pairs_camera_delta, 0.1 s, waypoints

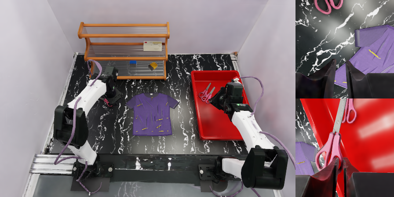R 339 9 942, 0 -27 96, 83 54 16, 8. L -166 19 974, -4 27 96, 73 -66 21, 17. Camera 947, -1 -51 -86

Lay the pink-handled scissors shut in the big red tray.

R: position x=+14 y=-28 z=-3 rotation rx=+3.1 ry=-1.0 rz=-1.1 grip=-8 | L: position x=-11 y=-14 z=+11 rotation rx=+2.0 ry=-1.3 rz=+0.0 grip=+1
